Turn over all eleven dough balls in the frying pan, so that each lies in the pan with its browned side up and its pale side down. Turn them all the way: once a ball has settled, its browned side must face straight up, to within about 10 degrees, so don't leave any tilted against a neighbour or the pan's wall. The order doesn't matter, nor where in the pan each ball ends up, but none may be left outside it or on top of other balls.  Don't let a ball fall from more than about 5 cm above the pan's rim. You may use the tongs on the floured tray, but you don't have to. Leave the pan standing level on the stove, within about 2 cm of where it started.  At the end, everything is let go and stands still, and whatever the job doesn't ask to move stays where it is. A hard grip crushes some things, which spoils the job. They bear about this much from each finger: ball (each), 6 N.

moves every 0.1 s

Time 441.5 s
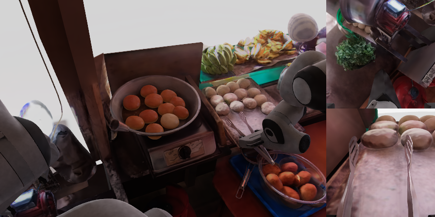C542 R598738470457559569587507548077e609603392 L425647338501600500549500587078e520604265

R502479494
R504471491
R506464487498500499500
R509455481497499499500
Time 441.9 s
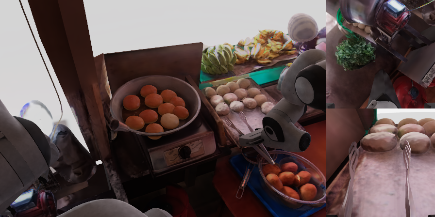C542 R598735470458559569588506548077e610601390 L425647338501600500549500587078e520604265

R511449475496499499500
R509456476497498500500
R507467478497499501500
R505478481497499502500
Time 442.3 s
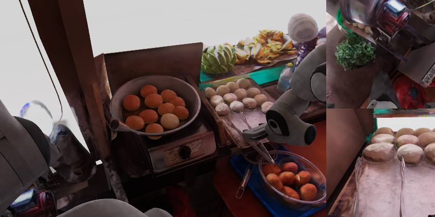C542 R599726468459560569588505548077e614595384 L425647338501600500549500587078e520604265

R504487483497499501500
R504491485497499501500
R504491486497499501500
R503490489
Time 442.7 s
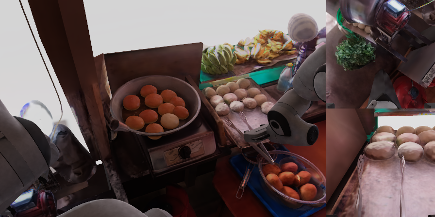C542 R600726466459562567588506548077e615593382 L425647338501600500549500587078e520604265

R501490492
R499492495
R498496497
R498500499
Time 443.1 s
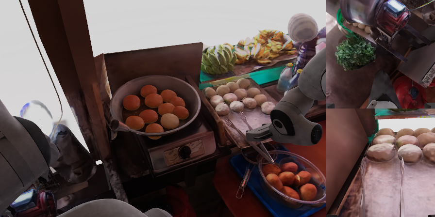C542 R601723464458561567588507548077e617591379 L425647338501600500549500587078e520604265

R498503501
R499504502
R500504502
R500504502
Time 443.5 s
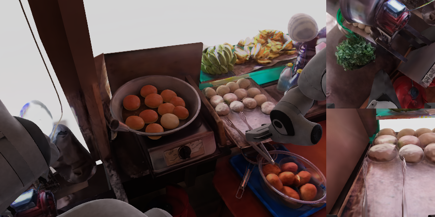C542 R600723464458561567587507548077e617591379 L425647338501600500549500587078e520604265

R501504502
R500504502
R500504502
R500504502
R500503503
R499502503
R499500504
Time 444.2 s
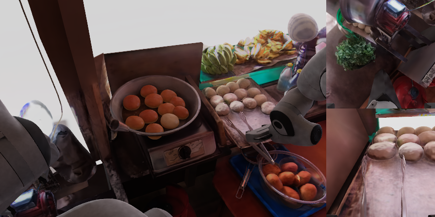C542 R601724464458562566587507548077e616592379 L425647338501600500549500587078e520604265

R499500503
R499500502
hold
hold
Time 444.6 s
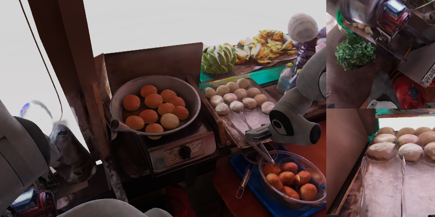C542 R600724464458562567587507548077e616592380 L425647338501600500549500587078e520604265

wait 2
R500502499
R500505498501501499500
R500508498
R500510498502502499500
R501511498503503498500
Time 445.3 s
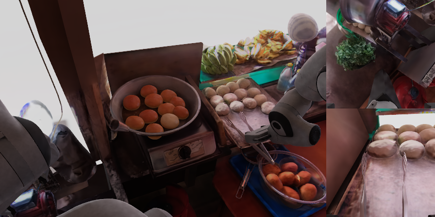C542 R600725464459563566587507548077e615592381 L425647338501600500549500587078e520604265

R501511499503503498500
R502510499504502497500
R502509500504502497500
R501508502504502497500
